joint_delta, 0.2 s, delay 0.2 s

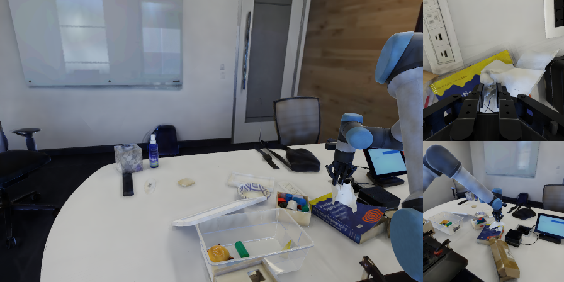R joints -210 -43 88 -135 -90 -19, 659 -231 122, 0 0 -100, -20 -98 0, 16. Camera -142 603 661, 90 -28 -34, -29 -96 4

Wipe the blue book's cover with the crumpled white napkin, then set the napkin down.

R501460514524500501484
